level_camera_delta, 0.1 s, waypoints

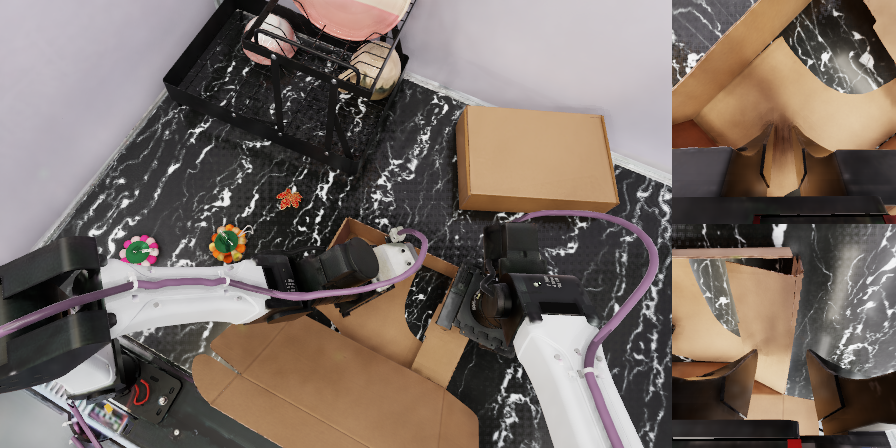R 198 684 82, 6 99 14, 90 1 -43, 58. L 48 730 162, 62 74 25, 37 0 -93, 22. Camera 750, -1 94 35, 100 1 0

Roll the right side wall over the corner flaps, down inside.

R502522503499502499500 L500500500500500500501
